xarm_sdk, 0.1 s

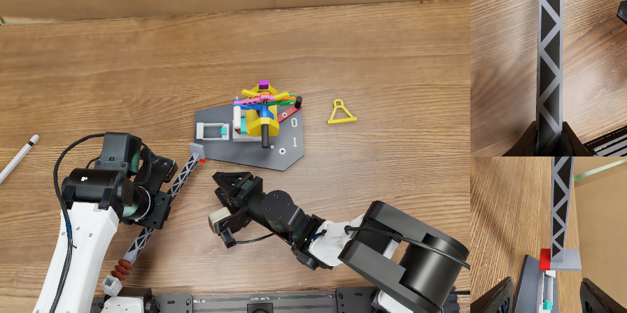R 252 83 92, 58 77 -29, 43 1 90, 48. L 192 199 133, 6 -19 -98, -35 -92 16, 16. Camera 34 27 900, 33 2 -94, -4 -100 -4
right.set_servo_cartesian([252.3, 82.9, 91.5, 107.6, -19.0, 137.2])
right.set_gripper_position(436)
left.set_servo_cartesian([191.6, 198.8, 133.1, 170.7, -6.8, -19.9])
left.set_gripper_position(150)

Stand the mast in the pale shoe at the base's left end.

right.set_servo_cartesian([261.4, 95.3, 97.9, 106.1, -19.3, 138.7])
right.set_gripper_position(434)
left.set_servo_cartesian([193.8, 198.8, 131.3, 170.6, -7.0, -20.3])
left.set_gripper_position(0)
